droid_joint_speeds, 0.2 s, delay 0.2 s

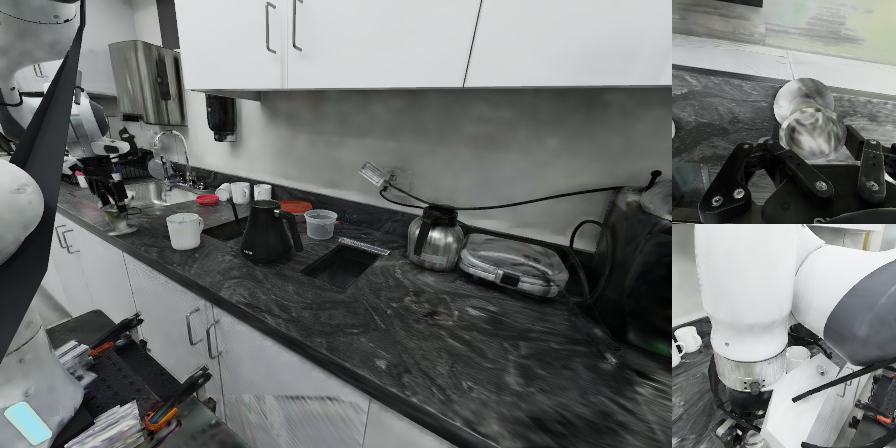R joints 20 15 38 -125 -24 140 66, 318 483 82, 14 3 -99, -14 99 1, 72. Camera 12 -497 362, 81 47 -34, 52 -85 7

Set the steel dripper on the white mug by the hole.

[-0.14, -0.60, -0.16, -0.20, 0.63, -0.19, -0.73, 0.30]
